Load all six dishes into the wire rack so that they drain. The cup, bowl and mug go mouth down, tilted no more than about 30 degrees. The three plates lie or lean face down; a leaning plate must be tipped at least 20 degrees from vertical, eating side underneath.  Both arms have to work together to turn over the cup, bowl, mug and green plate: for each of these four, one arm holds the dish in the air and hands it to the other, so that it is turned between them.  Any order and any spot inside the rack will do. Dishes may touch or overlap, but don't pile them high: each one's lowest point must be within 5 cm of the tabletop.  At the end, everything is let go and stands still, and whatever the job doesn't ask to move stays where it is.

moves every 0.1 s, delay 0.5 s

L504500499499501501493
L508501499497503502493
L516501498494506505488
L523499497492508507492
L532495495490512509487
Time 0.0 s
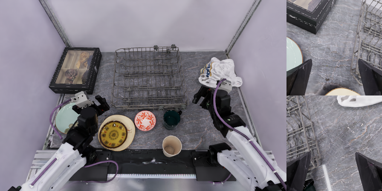C560 R573680347512550586594524474086 L433677342477525594593476529085

L536492494489513510492
L537494492488513511488
L537496491488512512492
L536498488488512512487
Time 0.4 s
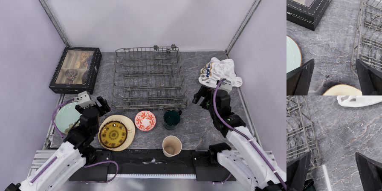C560 R573680347512550586594524474086 L437681341483531593595482524072

L536498487488512512492
L536497486489512512488
L537497485489512512492
L525495489493507507494
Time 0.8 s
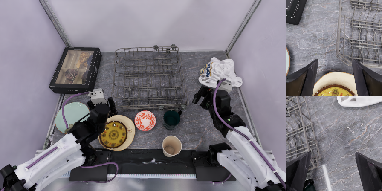C560 R573680347512550586594524474086 L451681339497543590600495506058

L525496488492508507494
L527498485491509508495
L525496488492508506500
L531498485491510507500
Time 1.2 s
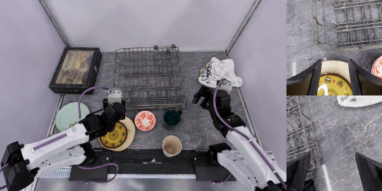C560 R573680347512550586594524474086 L464683334504556583599510488044

L530499483490511508500
L526497486492509506500
L530499483491511507500
L530500481490512509500
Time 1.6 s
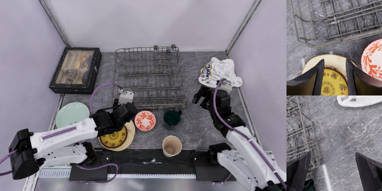C560 R573680347512550586594524474086 L473683330507564576595519475038

L525498486492510507500
L529499482491512508500
L527500481491514510500
L523498485493512508500
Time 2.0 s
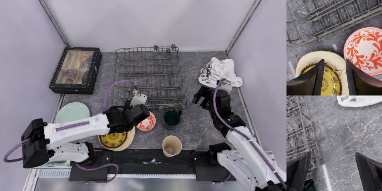C560 R573680347512550586594524474086 L482685326510572569590523464038

L526500482492513509500
L520501483492512509500
L523499484492512509500
L516499487494510506500
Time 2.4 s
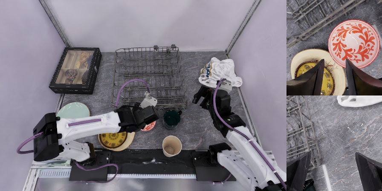C560 R573680347512550586594524474086 L491686321511579561584526452038

L511498489495508506500
L509497490496507505500
L512496491497507505500
L511497491497507504500
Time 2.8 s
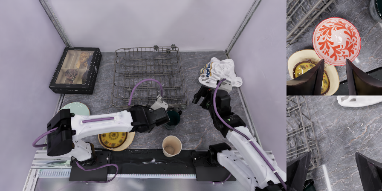C560 R573680347512550586594524474086 L499688316512584553575527440038

L509497492497506504500
L506496495498505503500
L507496495498505503500
L507496495498505503500
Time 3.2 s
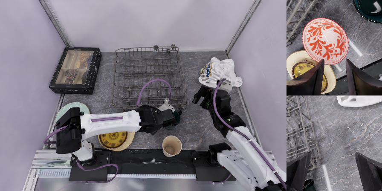C560 R573680347512550586594524474086 L503688314511587548570528434038

L508496494498505503500
L506496495499504503500
L503495496500503502500
L501495498
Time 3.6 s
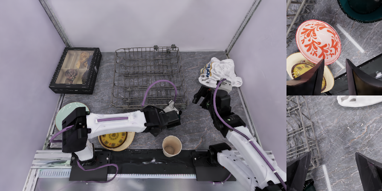C560 R573680347512550586594524474086 L505689312510589544566527430038

L501494499
L501494500
L501494500
L501495500
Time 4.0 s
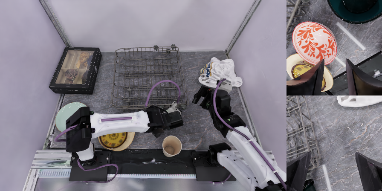C560 R573680347512550586594524474086 L507690311510590542563527427038

L500496500
hold
hold
hold
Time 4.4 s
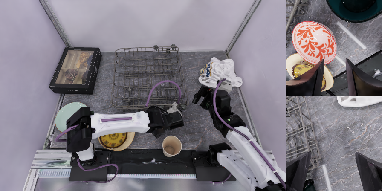C560 R573680347512550586594524474086 L507689310510590542562528427038

hold
hold
L500505502
L500511503
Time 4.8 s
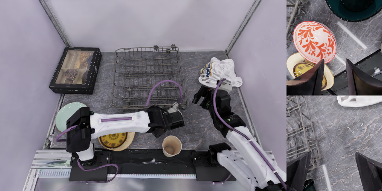C560 R573680347512550586594524474086 L507688310509590542561528426038

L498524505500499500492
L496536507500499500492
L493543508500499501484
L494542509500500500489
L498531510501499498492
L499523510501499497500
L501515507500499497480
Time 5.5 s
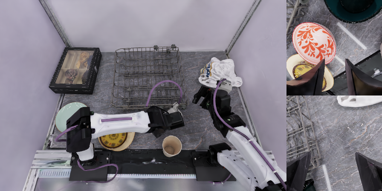C560 R573680347512550586594524474086 L507691310510590542561528426031

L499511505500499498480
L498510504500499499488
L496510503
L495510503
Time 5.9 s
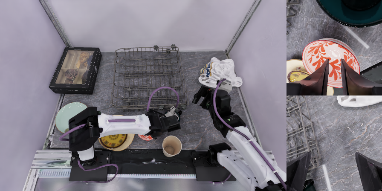C560 R573680347512550586594524474086 L506701311509590542560529425020

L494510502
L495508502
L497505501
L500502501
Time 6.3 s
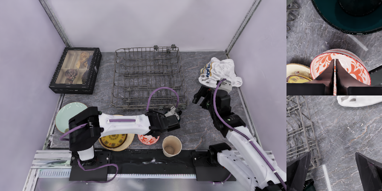C560 R573680347512550586594524474086 L507701312511590543560528425000

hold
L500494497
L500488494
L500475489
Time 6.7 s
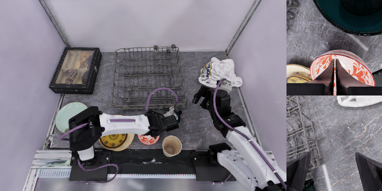C560 R573680347512550586594524474086 L505703313510590543561529426000

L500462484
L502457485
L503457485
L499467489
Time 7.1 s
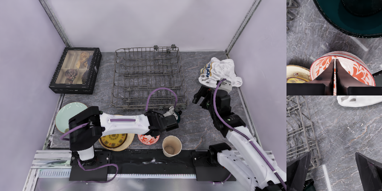C560 R573680347512550586594524474086 L505703313510590543561528426000

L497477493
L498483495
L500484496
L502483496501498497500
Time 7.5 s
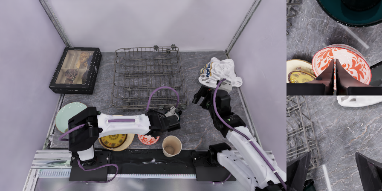C560 R573680347512550586594524474086 L506698311509590542560529425000

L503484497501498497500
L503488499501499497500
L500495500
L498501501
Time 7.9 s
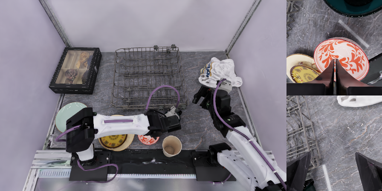C560 R573680347512550586594524474086 L504695309508591542560529425000

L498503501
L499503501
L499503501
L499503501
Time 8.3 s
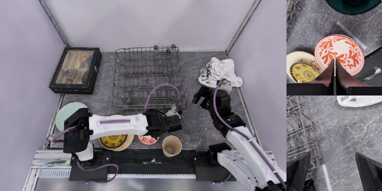C560 R573680347512550586594524474086 L506691308510590542562527426000

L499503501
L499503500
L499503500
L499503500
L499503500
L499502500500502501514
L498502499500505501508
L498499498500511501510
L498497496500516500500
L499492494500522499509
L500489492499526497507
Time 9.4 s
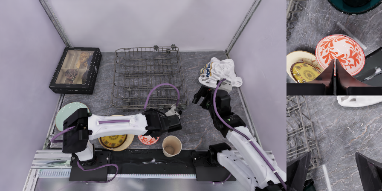C560 R573680347512550586594524474086 L505691308510590543562528426001

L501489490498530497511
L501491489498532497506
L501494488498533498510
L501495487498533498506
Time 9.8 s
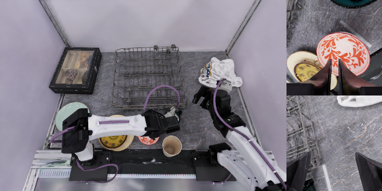C560 R573680347512550586594524474086 L502692308511590542553531421012

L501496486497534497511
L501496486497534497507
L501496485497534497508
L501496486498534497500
